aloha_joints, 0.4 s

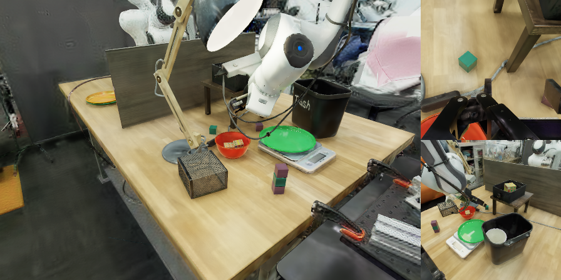R joints -2 23 6 -132 -139 153 -37, 581 16 110, 70 -23 -67, -18 -97 15, 64. Camera 29 567 434, 69 -53 -49, -61 -79 -2
[-0.039, 0.407, 0.107, -2.311, -2.429, 2.673, -0.651, 0.73]

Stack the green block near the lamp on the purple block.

[-0.073, 0.576, 0.114, -2.073, -2.452, 2.914, -0.695, 0.74]
